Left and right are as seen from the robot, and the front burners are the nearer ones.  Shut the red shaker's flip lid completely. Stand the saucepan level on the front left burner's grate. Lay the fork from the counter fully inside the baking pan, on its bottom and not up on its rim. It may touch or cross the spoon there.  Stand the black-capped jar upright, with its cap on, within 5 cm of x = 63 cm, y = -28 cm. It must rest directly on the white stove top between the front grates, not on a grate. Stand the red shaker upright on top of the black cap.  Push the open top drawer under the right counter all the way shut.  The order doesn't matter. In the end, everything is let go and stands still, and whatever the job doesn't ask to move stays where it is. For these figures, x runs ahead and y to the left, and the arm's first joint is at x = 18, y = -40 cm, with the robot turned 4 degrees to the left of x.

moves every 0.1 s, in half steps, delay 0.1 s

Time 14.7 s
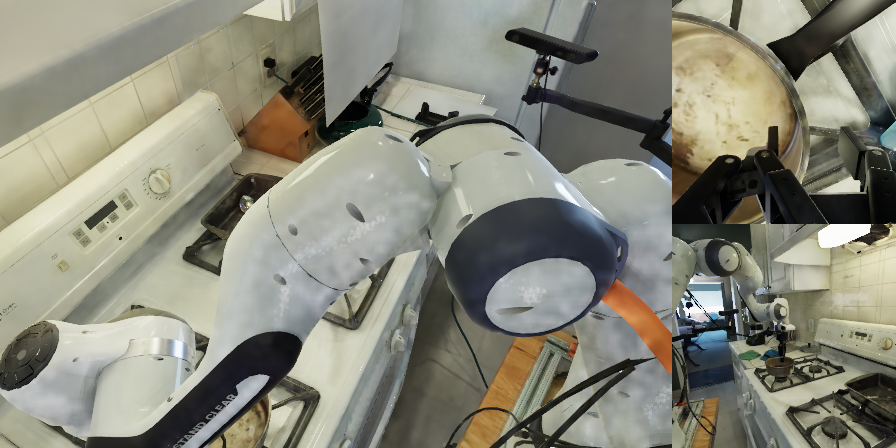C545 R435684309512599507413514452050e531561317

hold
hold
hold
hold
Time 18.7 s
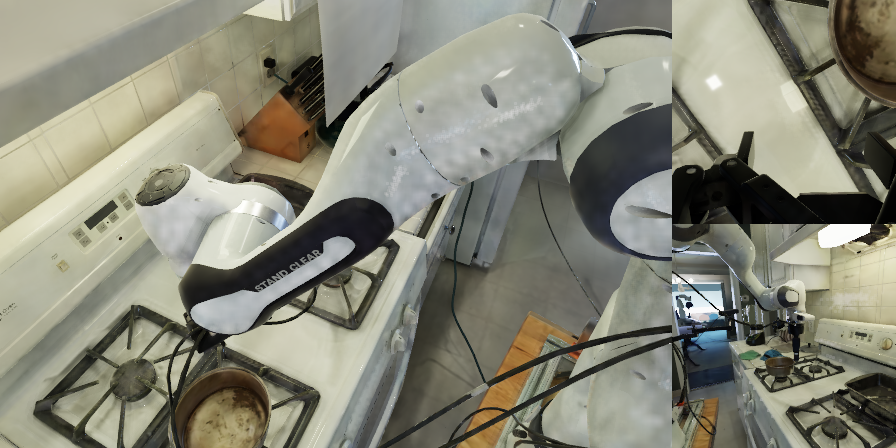C545 R462666353512599505416513447083e557544322

R553488575498490508500
R553488577500490506500
R551490577500490506500
R549490576500490506500
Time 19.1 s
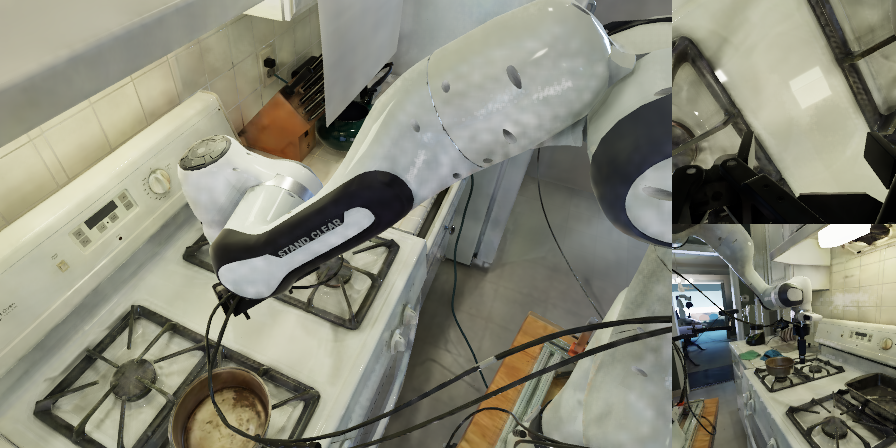C545 R471664365511599504417512445083e562542323

R549490576500490508500
R548490578500488508500
R549490576500488508500
R549490576500488506500
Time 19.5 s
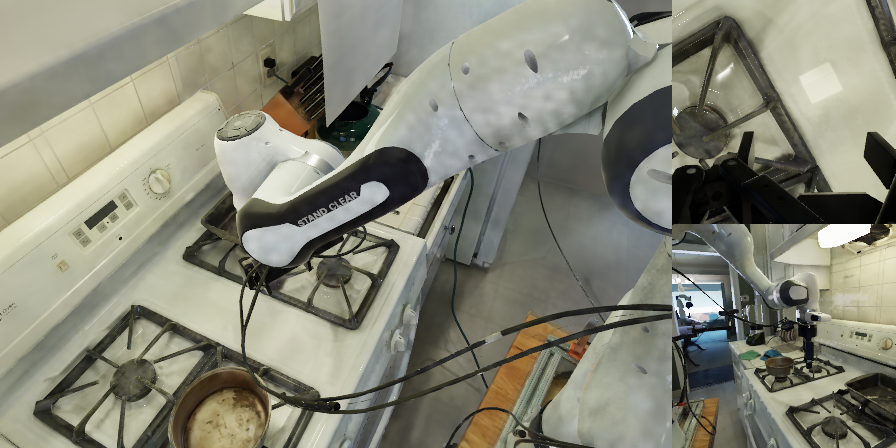C545 R479663377510599503419510443083e565541324

R548490578500490506500
R546490578500490506500
R546490580502490507500
R546492580502490507500
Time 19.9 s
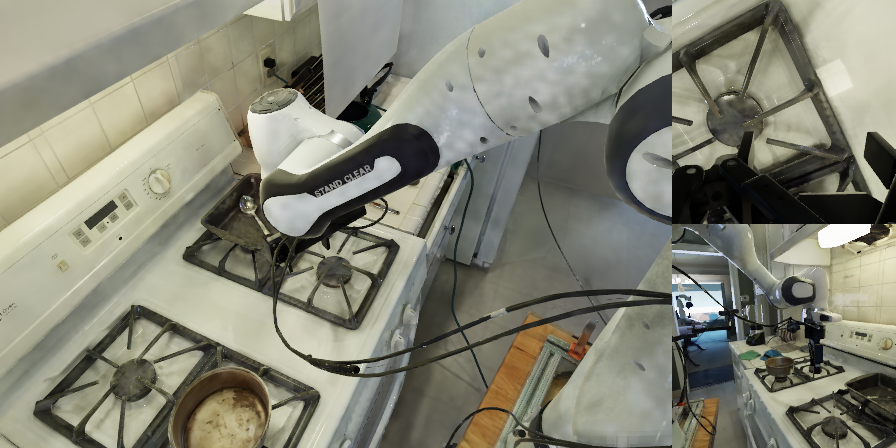C545 R487662389509600503420509441083e568541325

R544492579502488507500
R546490580500488506500
R545490582500488506500
R543488583500490506500
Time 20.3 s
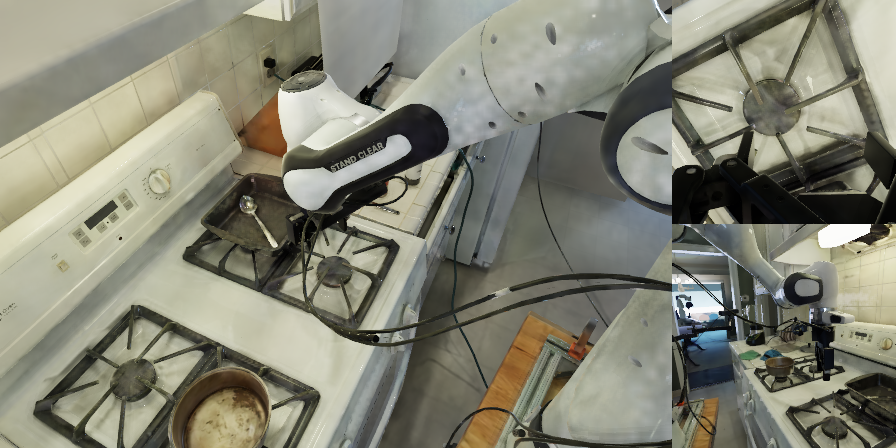C545 R497661402508600502421507439083e570541327

R540488586502490507500
R537488590503490505500
R535490589503490505500
R534492593501488504500
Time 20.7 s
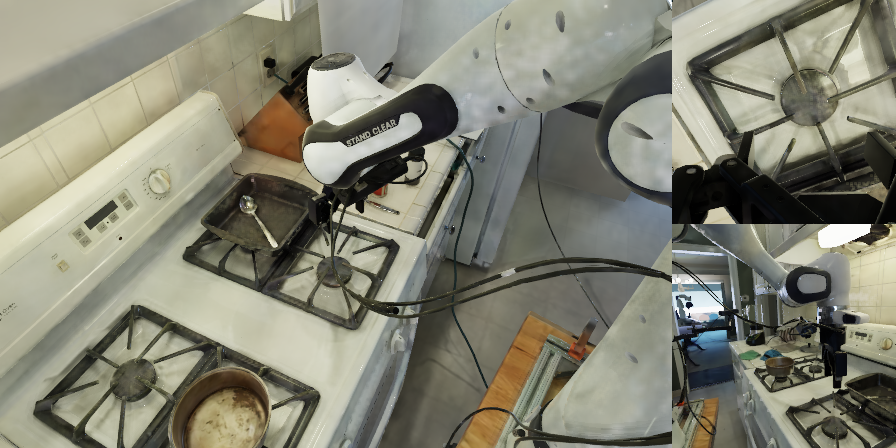C545 R505659412506600502422506437083e572541329

R536496596501488504500
R536498596500490502500
R537500598500490502500
R538502596500490502500
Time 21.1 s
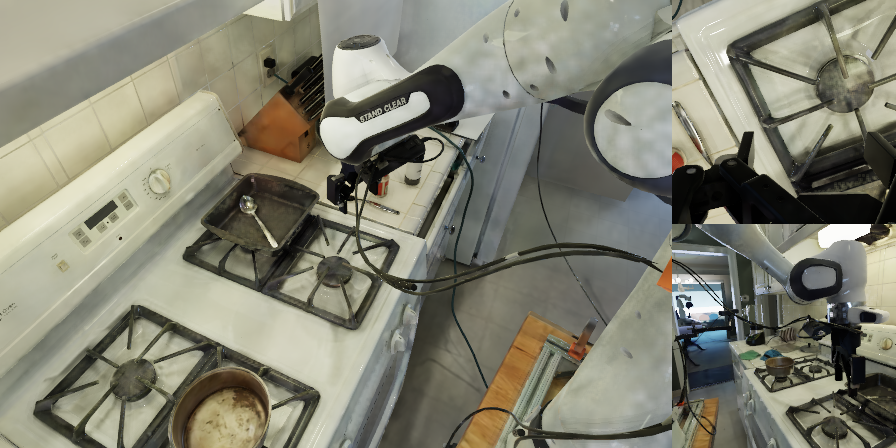C545 R513657425504600503424504435083e572542333

R538502596498490500500
R539502597498488500500
R539502599498488500500
R539504599498490500500
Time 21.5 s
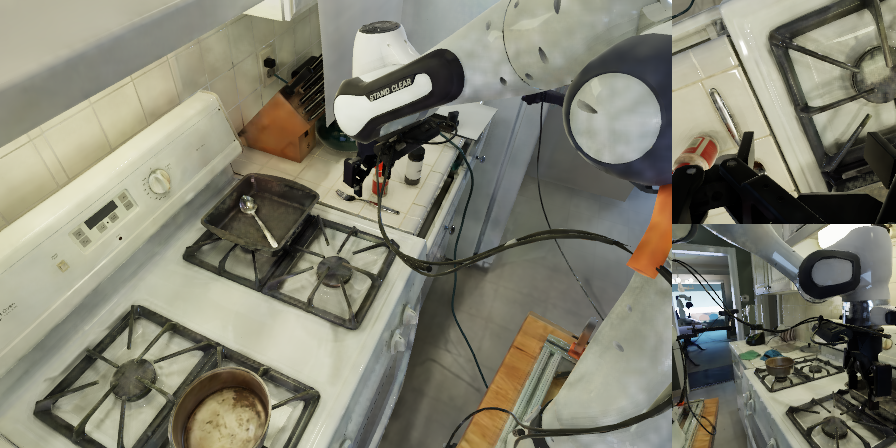C545 R521656437503600502426504433083e572544338

R541506599498490500500
R541508599498490500500
R541508599498490500500
R540510601498490500500
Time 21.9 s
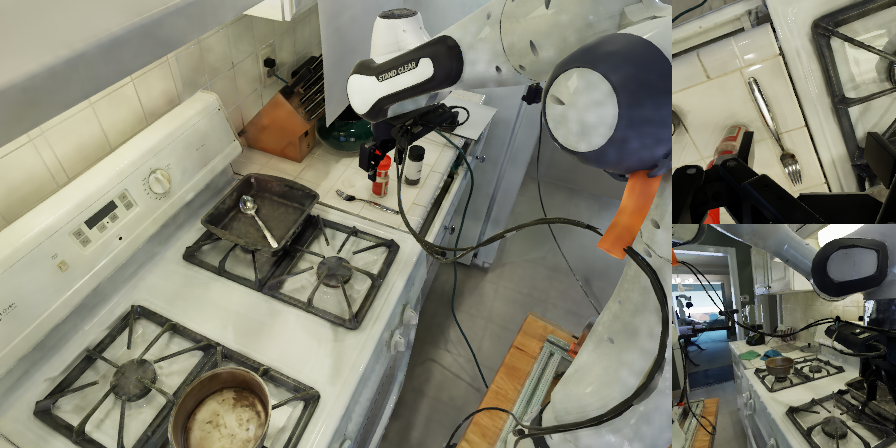C545 R529655449502600501427503432083e571547344

R542510603500488502500
R542512603500488502500
R544512604498490500500
R544514604498490500500
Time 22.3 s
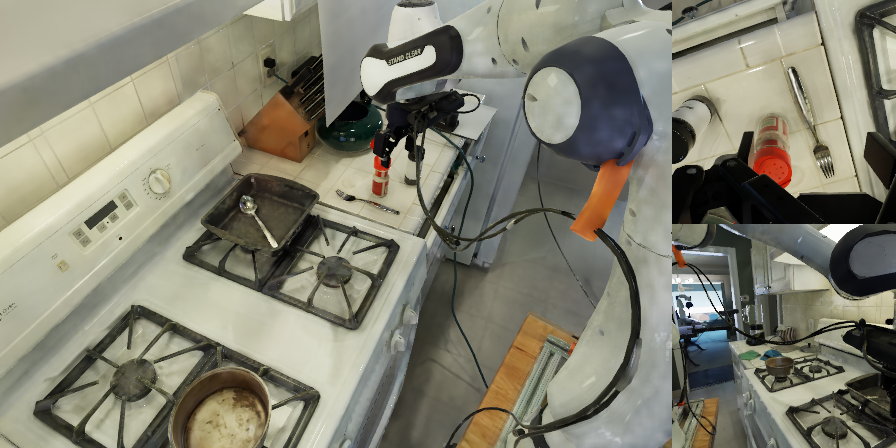C545 R536655460501600501428502430083e571551351

R542516603498490500500
R542518603500490500500
R542518603500490500500
R539518597500490500500
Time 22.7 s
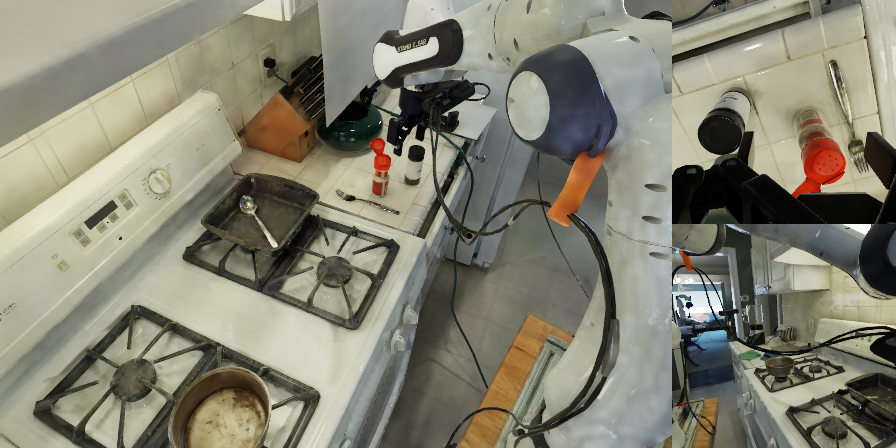C545 R544656472501600500430501429083e571556359

R529518582498490500500
R523518572498490500500
R517516564500492500500
R512516557500492500500
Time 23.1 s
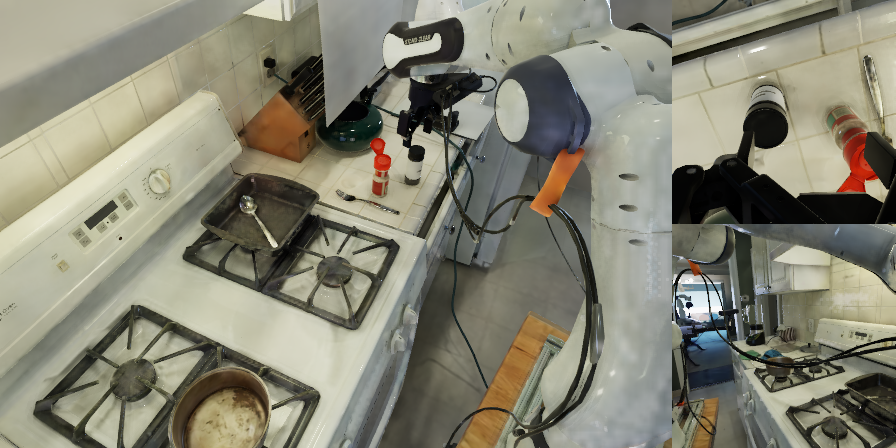C545 R549657481500600500431500427083e572562366

R512514550500492500500
R510514544500492498500
R508514541500494498500
R504512532500494498500
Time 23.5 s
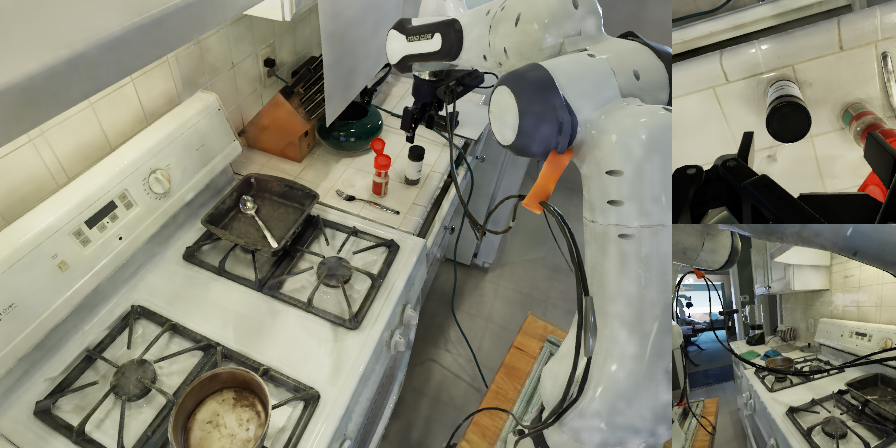C545 R551658485500600499432500427083e572565369

R506512533500494500500
R507512531500494500500
R510514534500494500500
R507514529500494500500
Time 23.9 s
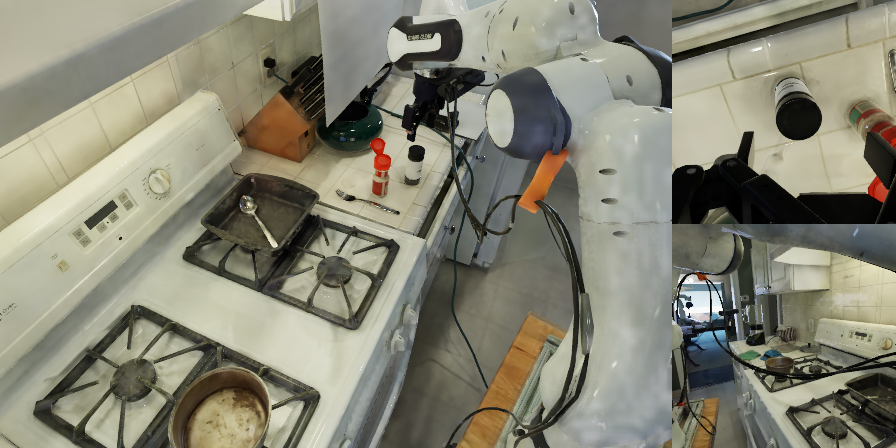C545 R552658487500600499432499426083e572567371

R504514526500494500500
R499512520502494500500
R498512518
R498510516
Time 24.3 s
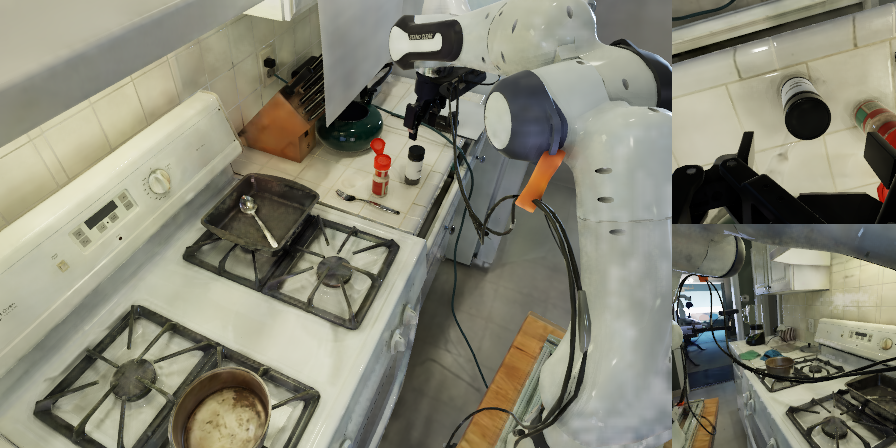C545 R553658488500600499432499426083e572569372

R498510516
R498510514
R499510512
R498506508
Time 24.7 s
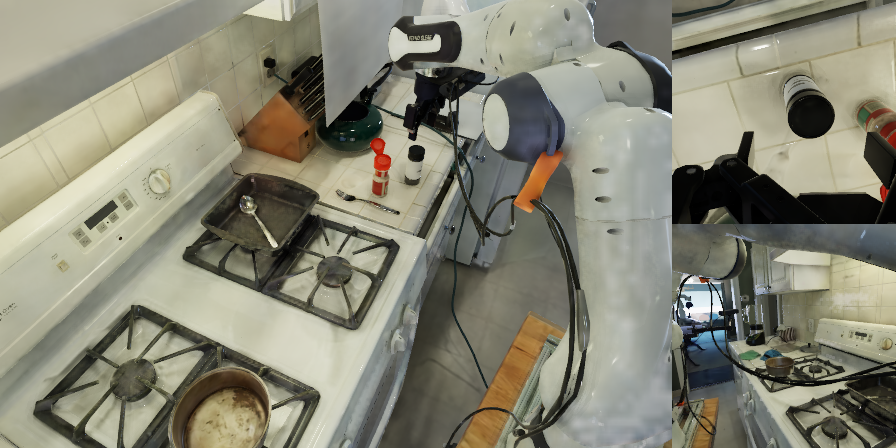C545 R553659489500600499434500425083e572570373

R499502506
hold
hold
hold
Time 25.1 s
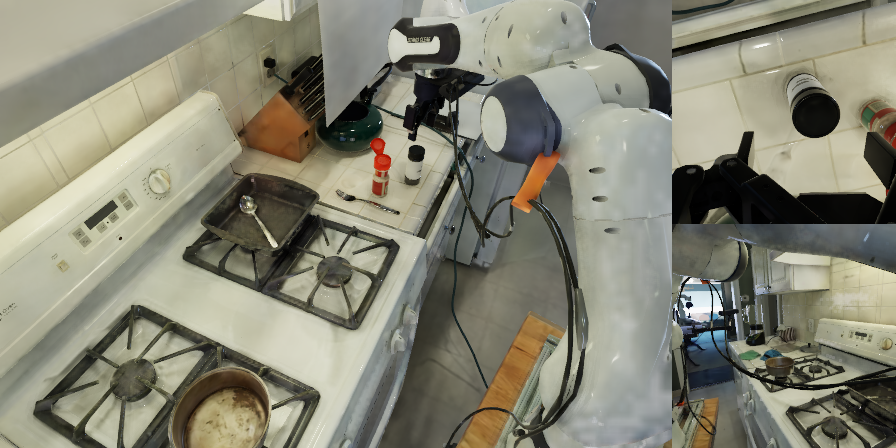C545 R553659490500600500434500425083e572571373

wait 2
R495516486
R490532475
R490556475
R493568478
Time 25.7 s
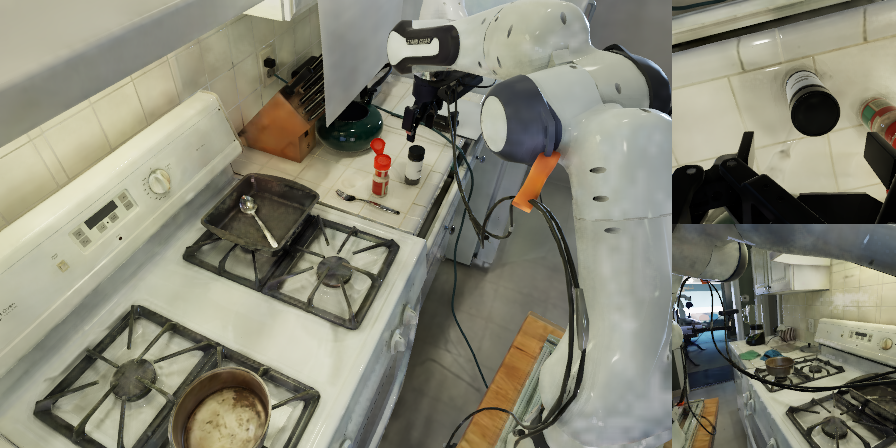C545 R551663490499600500435500424083e572571373

R498568483
R501560488
R501546490
R500536492
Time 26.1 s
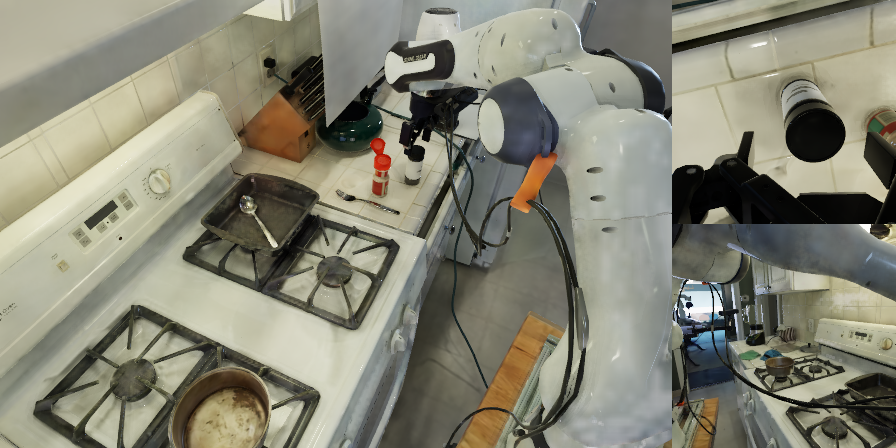C545 R551672489499600500435499424083e571573374

R498528491
R499526489
R499524489
R501524490
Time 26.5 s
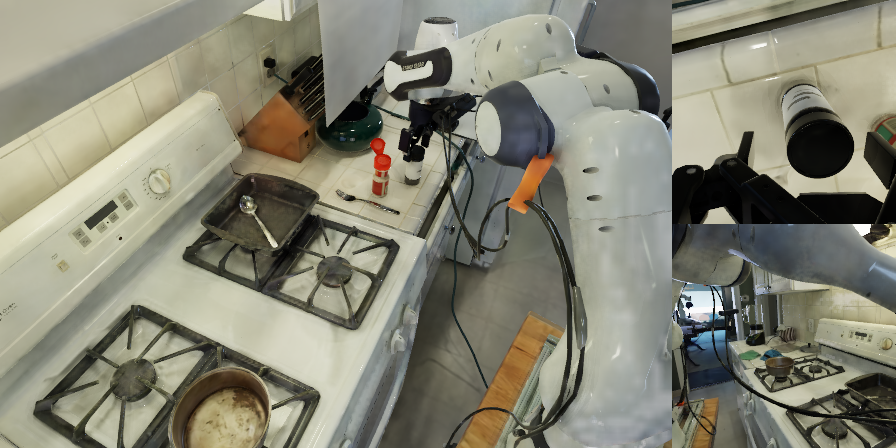C545 R551676488499600500435499424083e571574375

R501518490
R501518488
R501516488
R501514488
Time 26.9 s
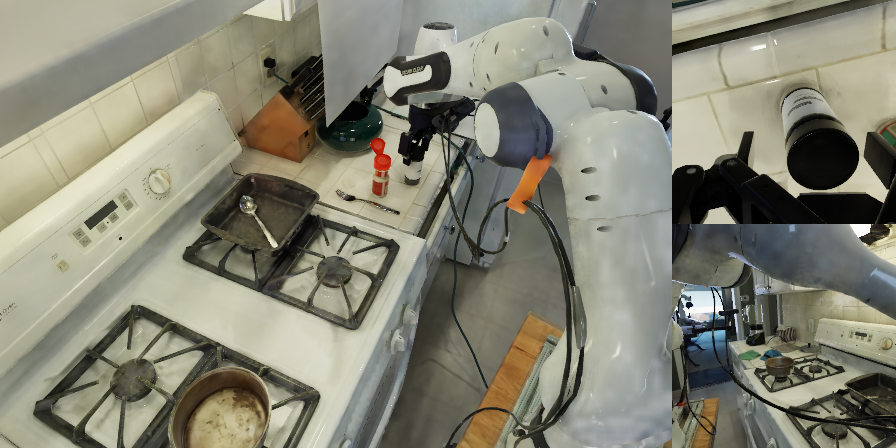C545 R551678488499600500434500424083e571574375

R501510490
R501506490499500498460
R499504489499500498460
R499504489499500498460
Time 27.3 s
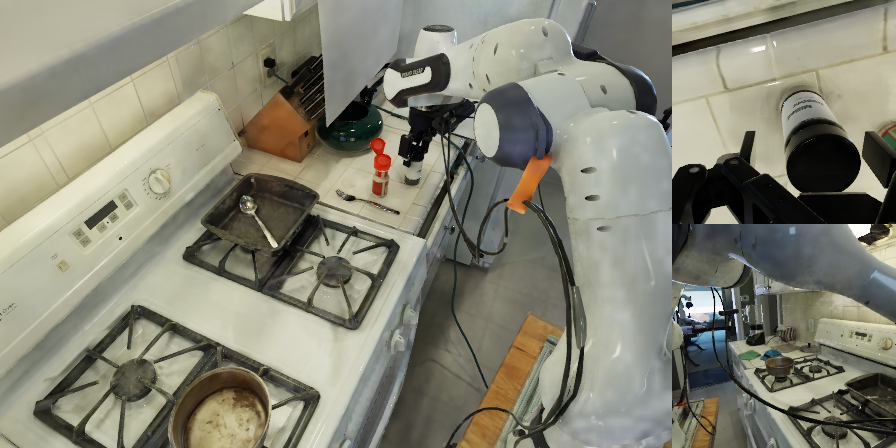C545 R551679488499600500434499424067e571574375

R501504490499500498460
R500504492499502498460
R502502492500502498460
R503500495500502498460
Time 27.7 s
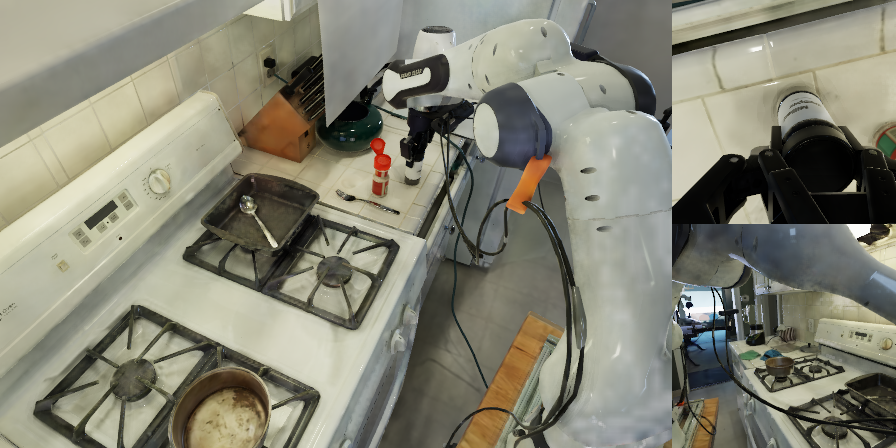C545 R551679487500600499435499424045e571574375

R503500495500502498460
R503500495500502498460
R503500495
R503500495
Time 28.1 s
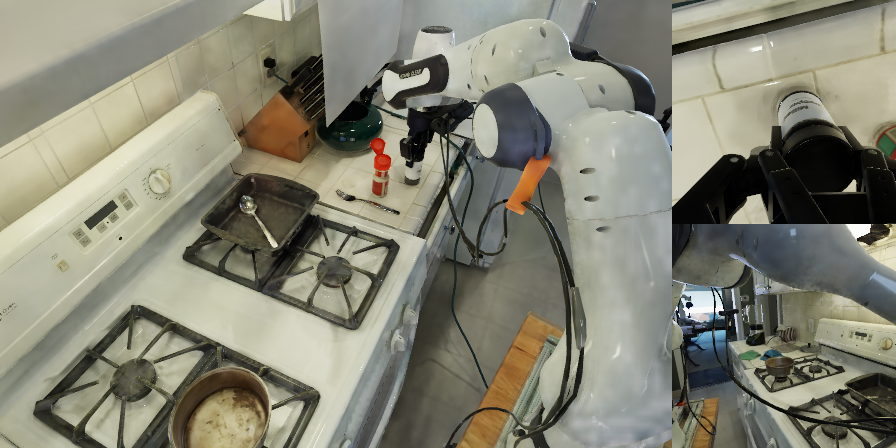C545 R551679487500600500435500424045e570574375

R503500495
R503500497
R503500497
hold
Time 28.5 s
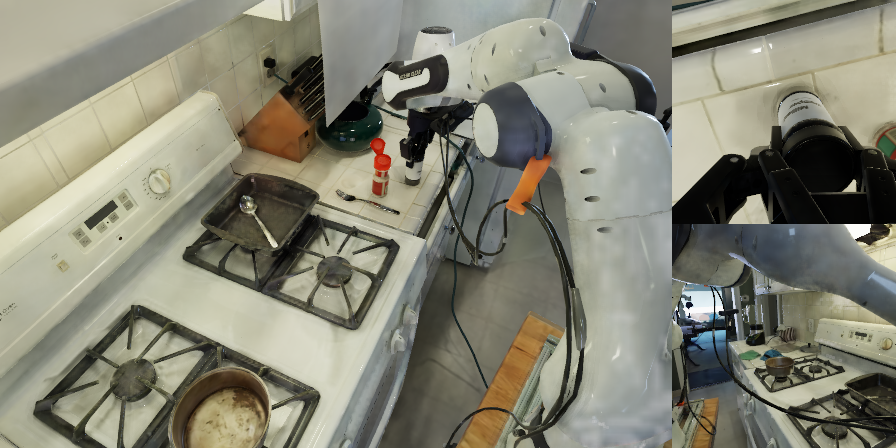C545 R551679487500600500434500425045e570574375

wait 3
R500474498
R499450498
R494426482
R488406466
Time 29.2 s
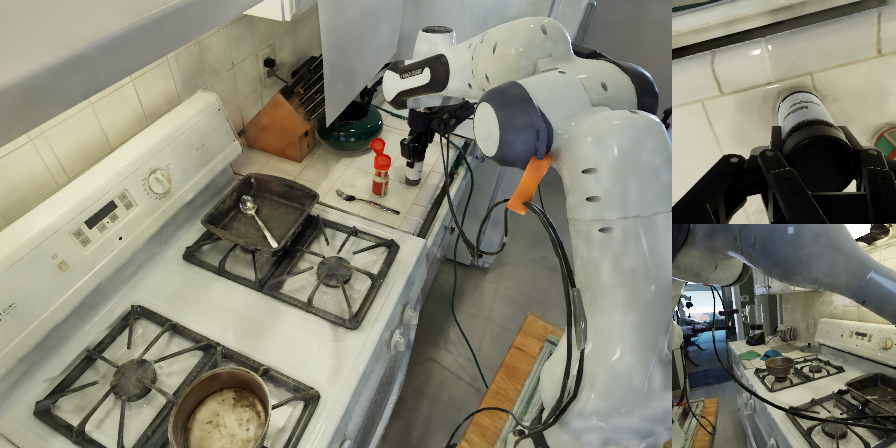C545 R551677486500600500434500425045e570571373

R482414442
R477428420
R475452405
R472468398
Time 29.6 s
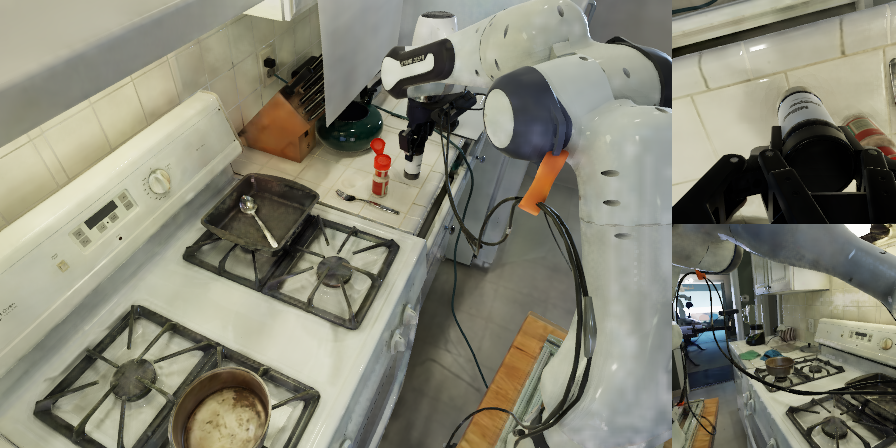C545 R547668476500600498434499425045e571563365

R474478400
R473480402
R473478404
R472476408
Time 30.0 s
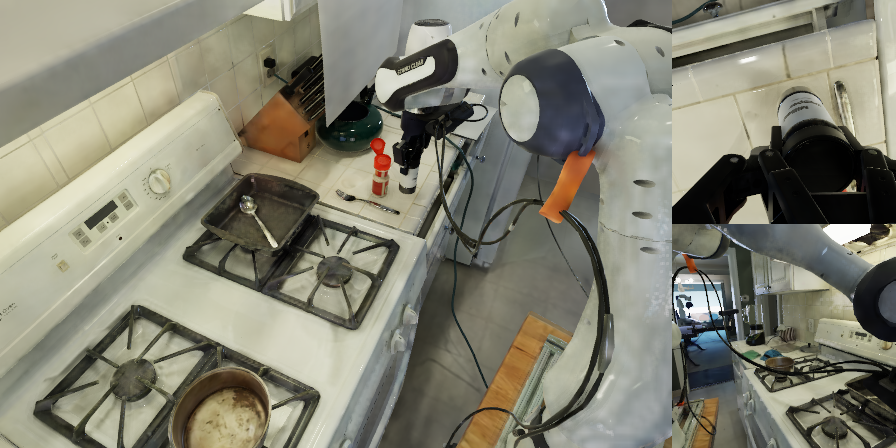C545 R543669463500600497434498425045e571555357

R469474410
R464474413
R461472416506498501490
R457472417506498501490
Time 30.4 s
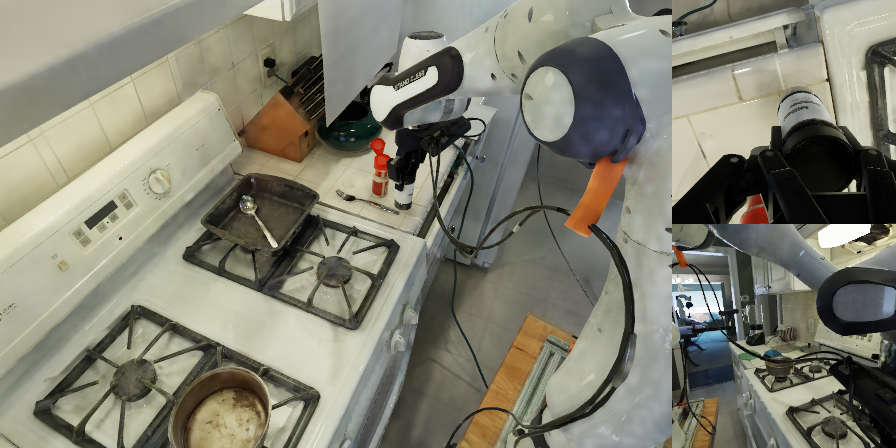C545 R537669446501600497434498425045e572548347

R454472420506498501490
R454472422506500500490
R451472426508500500490
R448474427508500502490
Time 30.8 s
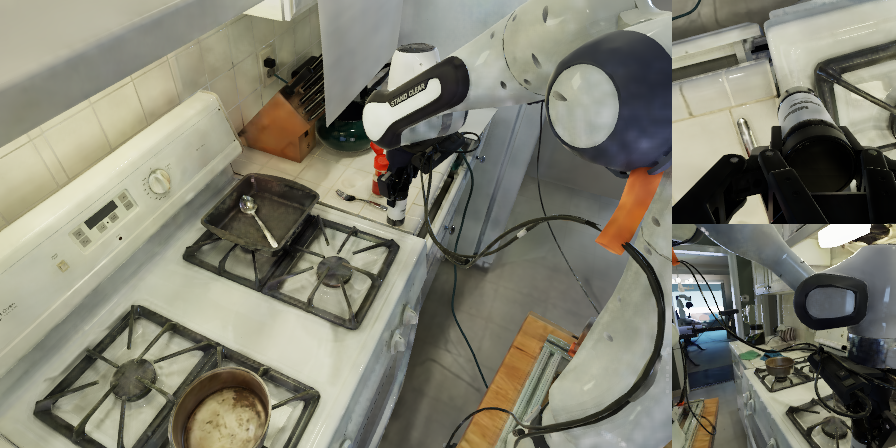C545 R532669434501600497434498425045e573545341

R445472430508498502490
R445472430506498501490
R445472432506500501490
R442472436508500502490
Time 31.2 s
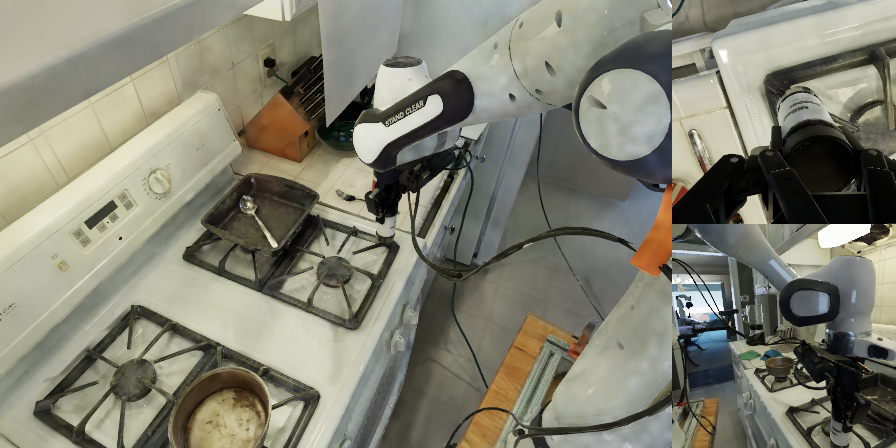C545 R524669419501600496434498425045e574542333

R442472436508500502490
R440472435508498502490
R442472438508498502490
R440472437508500502490
